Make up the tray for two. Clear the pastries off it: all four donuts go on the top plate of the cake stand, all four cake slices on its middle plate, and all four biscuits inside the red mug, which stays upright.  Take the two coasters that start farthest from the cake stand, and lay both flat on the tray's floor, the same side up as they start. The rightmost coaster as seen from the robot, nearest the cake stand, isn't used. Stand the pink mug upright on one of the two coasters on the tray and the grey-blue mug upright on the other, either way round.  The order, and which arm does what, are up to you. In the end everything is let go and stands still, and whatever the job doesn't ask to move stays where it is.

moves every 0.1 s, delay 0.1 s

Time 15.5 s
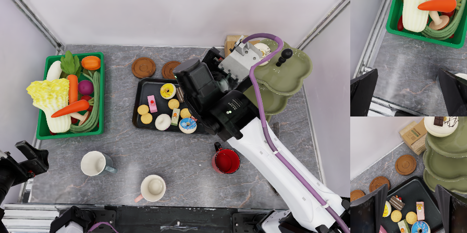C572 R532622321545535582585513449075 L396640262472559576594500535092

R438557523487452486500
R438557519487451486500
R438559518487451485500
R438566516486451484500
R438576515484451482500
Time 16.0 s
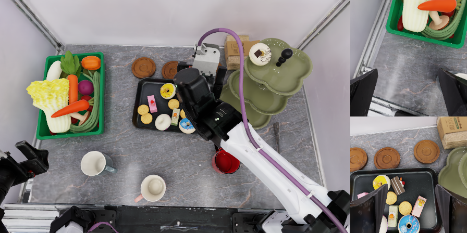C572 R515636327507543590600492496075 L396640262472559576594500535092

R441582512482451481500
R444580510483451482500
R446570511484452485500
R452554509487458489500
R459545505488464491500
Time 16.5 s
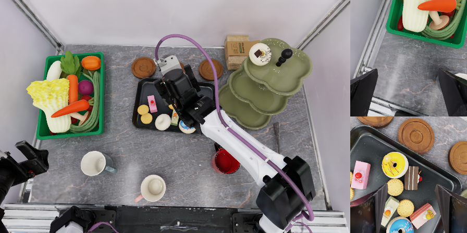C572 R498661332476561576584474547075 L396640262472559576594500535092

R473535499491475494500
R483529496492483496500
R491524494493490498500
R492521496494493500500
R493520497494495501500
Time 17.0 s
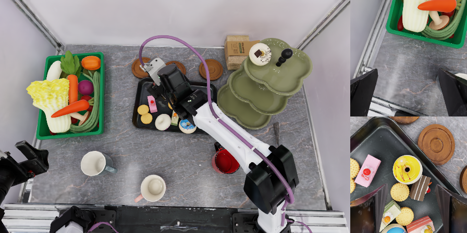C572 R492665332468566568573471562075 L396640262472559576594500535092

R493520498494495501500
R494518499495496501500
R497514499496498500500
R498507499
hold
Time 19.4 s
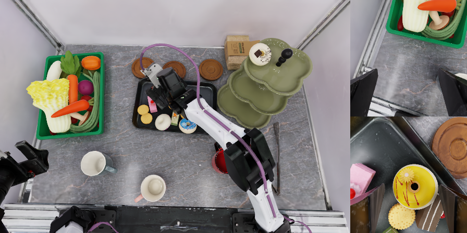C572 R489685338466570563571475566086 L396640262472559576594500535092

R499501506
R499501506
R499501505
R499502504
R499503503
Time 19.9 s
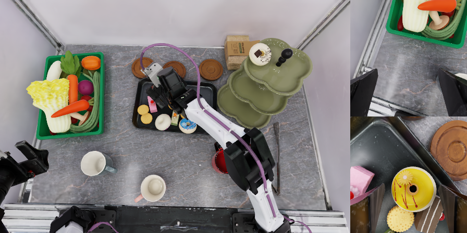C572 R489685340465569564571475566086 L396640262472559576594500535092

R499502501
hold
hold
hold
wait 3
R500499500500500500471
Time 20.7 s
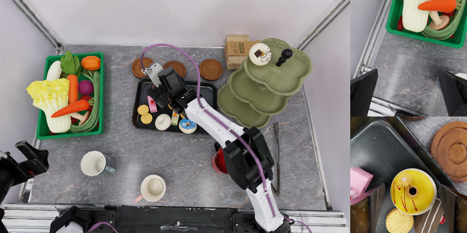C572 R489686340465568564571475566086 L396640262472559576594500535092

R500499500500500500471
R500499499500500500479
R500499499500500500491
R500499499500500500491
R500499499500500500491
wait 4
R504485499
R508471499
R515451496
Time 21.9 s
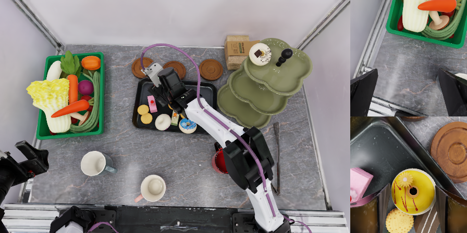C572 R489686340465569564571475566067 L396640262472559576594500535092

R522432494
R532415487
R538405481504500503490
R545410471504499503490
R551425462502498501490
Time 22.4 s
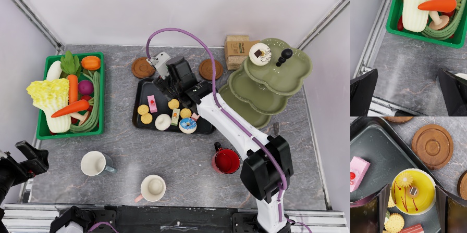C572 R499660337464565567572474564067 L396640262472559576594500535092

R555442458500497500490
R556452459498497499490
R558457459498497499490
R558456459498497499490
R559457459499496500490
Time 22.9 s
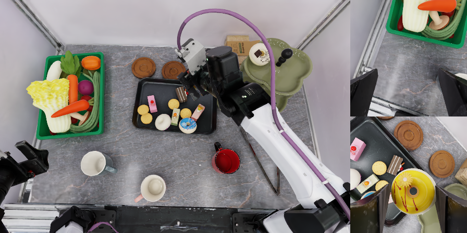C572 R518637327462561570573473563067 L396640262472559576594500535092

R560459458499495501490
R562464459499494501490
R562468459499494501490
R560471460498493501490
R557473460498492502490
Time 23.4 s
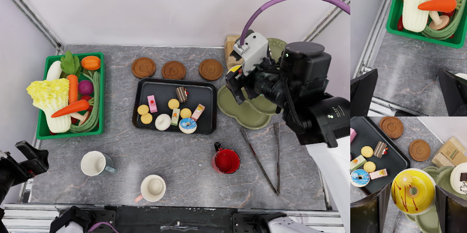C572 R547614315461554574574470561067 L396640262472559576594500535092

R555470461499491502490
R553463462500490503490
R553460466502489504490
R552462471503488505490
R550480493501487506490
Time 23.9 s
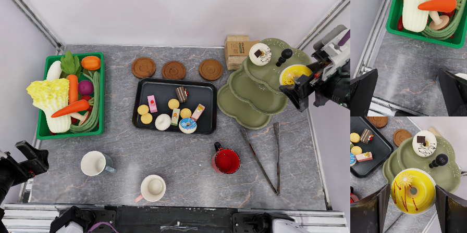C572 R575596305460547579574465558067 L396640262472559576594500535092

R546500515499486508490
R534525541497486509490
R523537554496488510490
R510539560498490508490
R505530564503492506490
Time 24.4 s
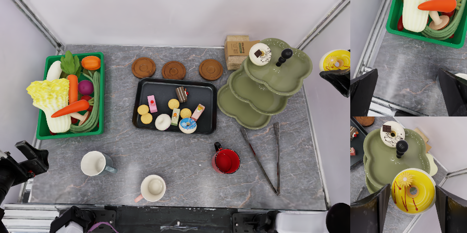C572 R595602319452545575571471564067 L396640262472559576594500535092

R502520557505493504490
R499514549506494504490
R496506530504496504490
R493502514502497504490
R491498505501497504490
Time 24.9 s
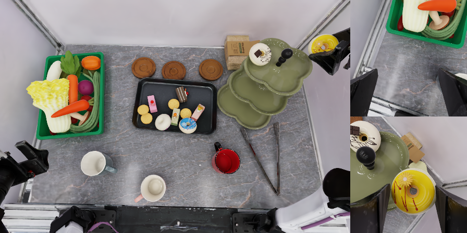C572 R598609336449541575569468565067 L396640262472559576594500535092

R490498502500497504490
R490498501500497504490
R490500501499497505490
R491501501499497504490
R494502500499498503490
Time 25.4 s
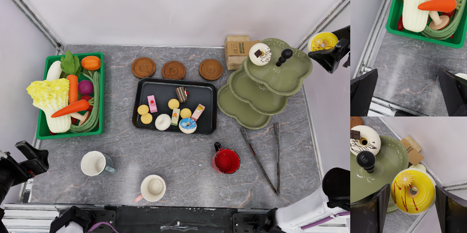C572 R597608336447540575569468565067 L396640262472559576594500535092

R498503500
R500504500
R501504500
R502504501
R502504500
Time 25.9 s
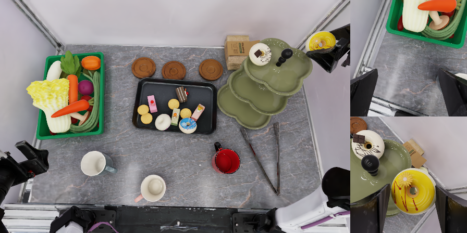C572 R596607336445538574568469566067 L396640262472559576594500535092

R502503500
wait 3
R493510504498497500490
R485519509497493501490
R481529512497491501490
R477534512497489501490
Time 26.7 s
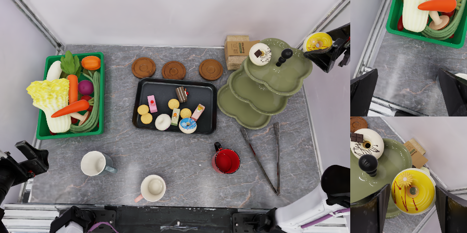C572 R594612339443540572567472569067 L396640262472559576594500535092

R481530507498490501490
R487526505500491500490
R493517504501493500490
R495511503502495499490
R496506502502496499490
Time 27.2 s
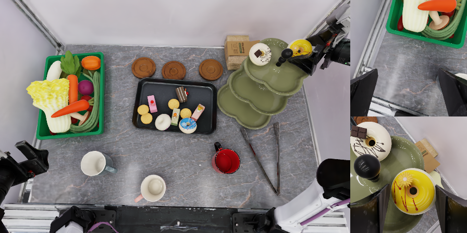C572 R590621341437541565561475575067 L396640262472559576594500535092

R496502501502497499490
R496502500
R496502500
R496502500
R497501500
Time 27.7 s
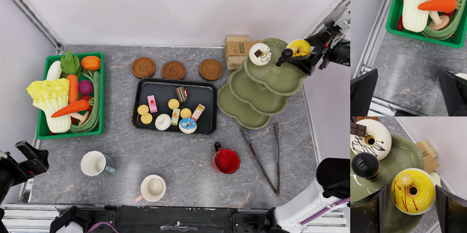C572 R589622341436541565560474576067 L396640262472559576594500535092

R498499500
hold
hold
hold
R500500499499501501514
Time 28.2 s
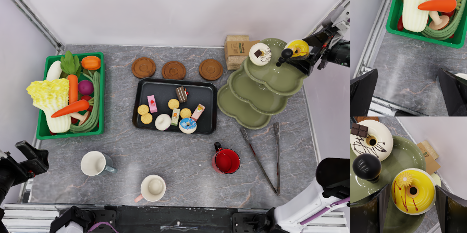C572 R589621341435541564559473576067 L396640262472559576594500535092

R500500499499501501511
R500500499500500500509
R500497499
R500497499
R500497499
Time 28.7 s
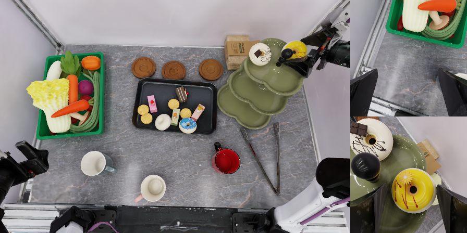C572 R589622341435541564559473576078 L396640262472559576594500535092

R500497499
R500497499
R500497499
R500497499
R500497499
R500497499
R500497499
R500497499
R500497499
R500497499
R500497499
R500497499
R500498499
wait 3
R504488498500504500500
R508475496500507500500
R514463486499514501500
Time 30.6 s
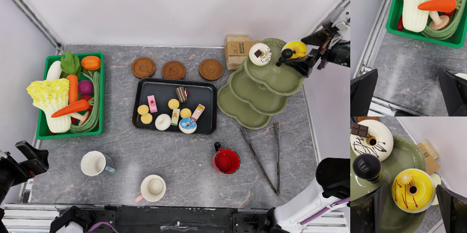C572 R589620341435540565559473576078 L396640262472559576594500535092

R520455477498519500500
R507472458494521501500
R493488445491520502500
R478508438488518503500
R473510443490516502500
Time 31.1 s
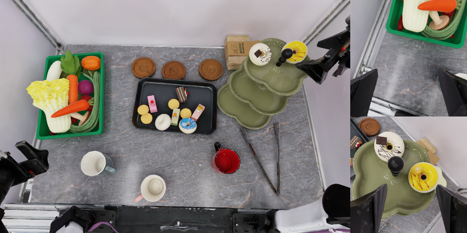C572 R586608323446543572572480566078 L396640262472559576594500535092

R470512450491515501500
R470517452490515502500
R469523454489516502500
R467528455488517502500
R464535462488518502500
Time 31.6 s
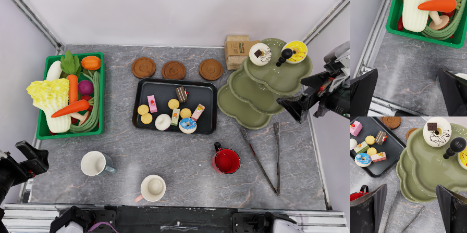C572 R568611298451549572578488561078 L396640262472559576594500535092

R462542470488519502500
R463551484488521502500
R463556496488522502500
R465560511489523502500
R465561521491524502500
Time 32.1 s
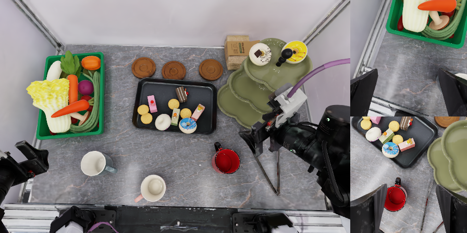C572 R546628283455561566583500556078 L396640262472559576594500535092

R465561528494524502500
R463563533495523502500
R462563535496522502500
R461562535497521503500
R460559533499520503500
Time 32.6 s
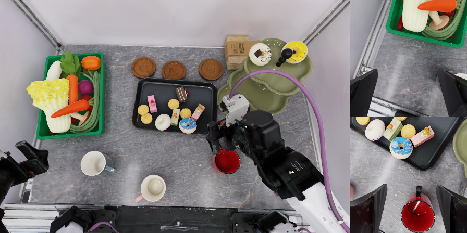C572 R529651287464570562590508543078 L396640262472559576594500535092

R459558531499520503500
R466549528500518503500
R473541525501516503500
R487524522504514502500
R494510519506511502500
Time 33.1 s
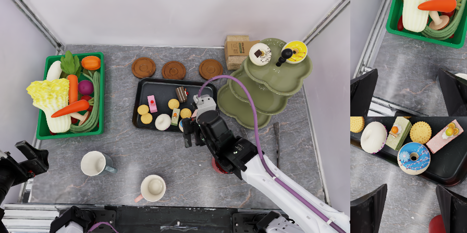C572 R516669292470575559594512533078 L396640262472559576594500535092

R499503516506509501500
R501503514505507500500
R503505512504507499500
R503505512504506499500
R503505510504505498500
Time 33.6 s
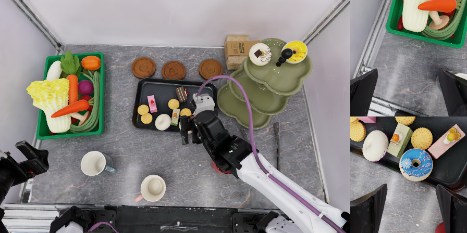C572 R515669295471572563595513528078 L396640262472559576594500535092

R503505507503504498500
R502504503501502499500
R502503500
R502504498
R502505497
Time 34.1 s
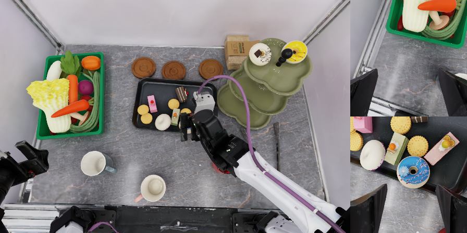C572 R515670297474570567596512525078 L396640262472559576594500535092

R502504497
R502504497
R501502498
R501502498
hold
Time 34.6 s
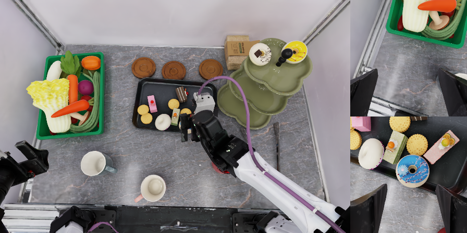C572 R515670296474570566596512525078 L396640262472559576594500535092

hold
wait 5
R496509503501500493513
R492516507503500487513
R491525512503500487510
R491524519505500490500
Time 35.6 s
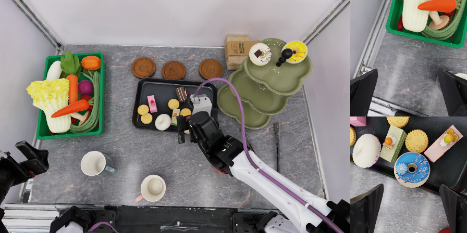C572 R514678295479575563596505526090 L396640262472559576594500535092

R494513524507501495500
R492505528509502499500
R491499527510502501500
R492497527510502502500
R493492525509502502500
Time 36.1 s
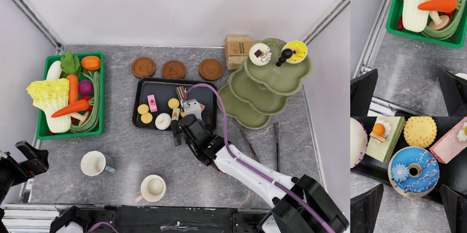C572 R513688296483577561596499528090 L396640262472559576594500535092

R494487523509502503500
R496485521509502502500
R496484520508503502500
R496484520508503502500
R497484519508503502500
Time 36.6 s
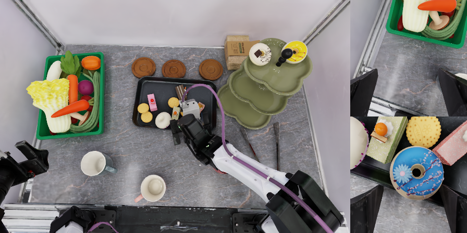C572 R512689297482576562596499528090 L396640262472559576594500535092

R497485518508503502500
R497486516507503502500
R498490511505502502500
R499494506
hold
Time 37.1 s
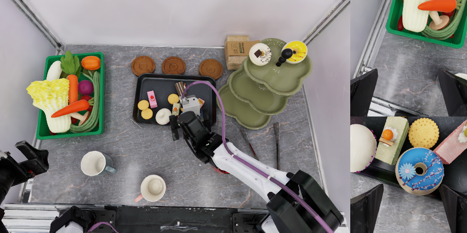C572 R511685303482571568597499526090 L396640262472559576594500535092

R501501498
R502502497
R502503496
R502503496
R502503496
R502503497
R502503497
R502503497
R502503497
R502503497498499499467
R502502497498499499467
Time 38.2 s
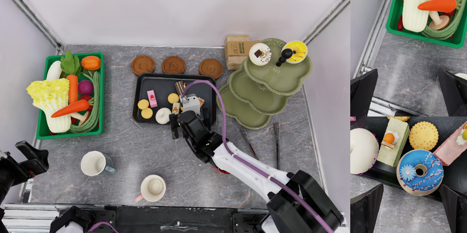C572 R511685303482570569597500526082 L396640262472559576594500535092

R502502497498500499475
R503502497
R502502497
R501502497
hold
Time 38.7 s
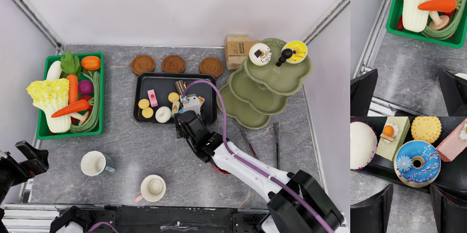C572 R511685303482571568597500526058 L396640262472559576594500535092

hold
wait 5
R500501499500500499535
R500501499500500499535
R499500499500499500526
R496498502
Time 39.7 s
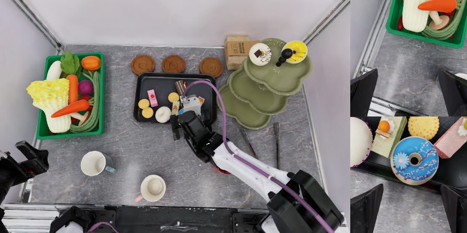C572 R513686302484573567597498525092 L396640262472559576594500535092

R496497502
R496497502
R496497502
R496490503501500502500
R496484504501501502500
R496482510500509502500
R496481515500516502500
R497485518499523502500
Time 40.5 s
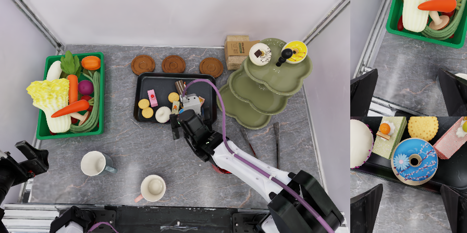C572 R511682304486572568598499521092 L396640262472559576594500535092

R501496516497526500500
R505510506495520497500
R508514498495514496500
R509511494496508497500
R506506496498505498500
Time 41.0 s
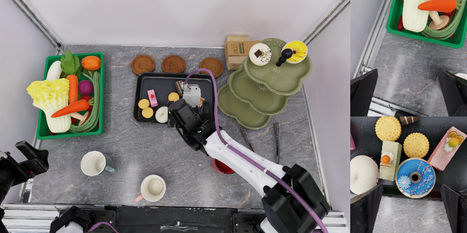C572 R511680309498573568600500502092 L396640262472559576594500535092

R503504498499504498500
R503504499499503498500
R502504499499503498500
R500503500
hold
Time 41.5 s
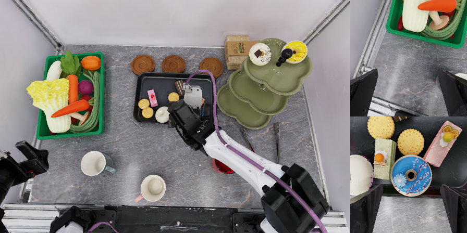C572 R512681308502574567600499499092 L396640262472559576594500535092

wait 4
R500503500
R500506500
R500509500
R500511500
R500512500
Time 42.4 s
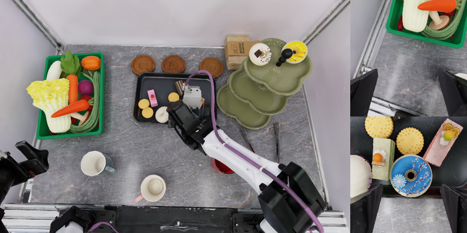C572 R512683308503574567600498498092 L396640262472559576594500535092

R499512500
R500510499
R501510498
R502509494
R502508490
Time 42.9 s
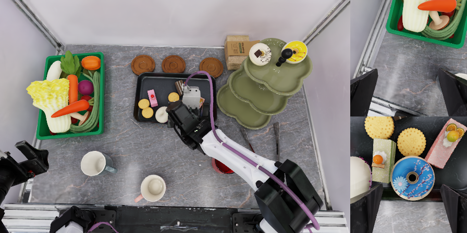C572 R512684309503574567600498498092 L396640262472559576594500535092

R502508486
R502505485
R502501486
R502499486
R503498482
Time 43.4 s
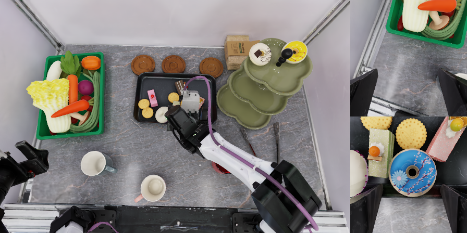C572 R511686306504573568600498497092 L396640262472559576594500535092

R503498479
R503499482
R503499485
R504500489
R504500489
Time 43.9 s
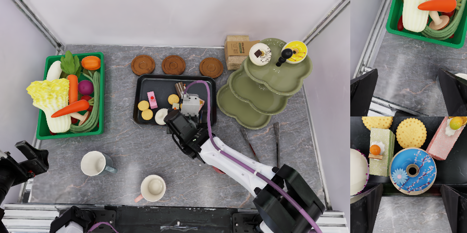C572 R511686303504573569600498497092 L396640262472559576594500535092

R504500489
R504500489
R504500490
R502500493
R501501497
R500501498
